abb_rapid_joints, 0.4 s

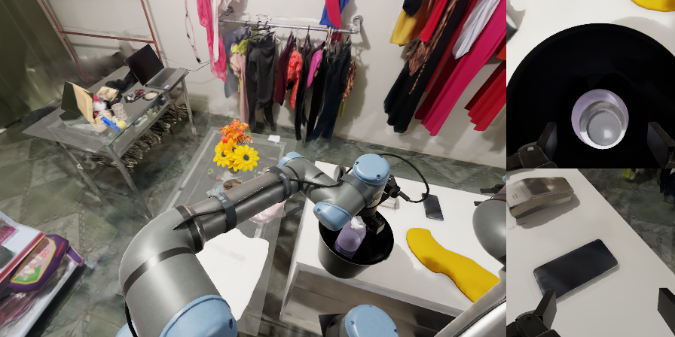R joints -149 -145 -46 -91 136 -107, 452 -958 198, 54 49 -68, 66 -75 0, 88. L joints -145 -110 -80 -62 88 6, 288 -354 338, 14 -26 -95, -89 -46 0, 79. Camera -119 9 1035, 68 -3 -73, -5 -100 0
T_ROB_R: MoveAbsJ [-149.3,-144.8,-46.4,-90.8,135.9,-107.1], vmax, fine, tool0;
T_ROB_R: g_MoveTo 87.6;
T_ROB_L: MoveAbsJ [-145.0,-110.2,-80.1,-62.4,88.1,6.3], vmax, fine, tool0;
T_ROB_L: g_MoveTo 79.5;

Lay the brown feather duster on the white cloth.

T_ROB_L: MoveAbsJ [-139.9,-108.3,-78.7,-66.0,87.9,10.6], vmax, fine, tool0;
T_ROB_L: g_MoveTo 79.2;
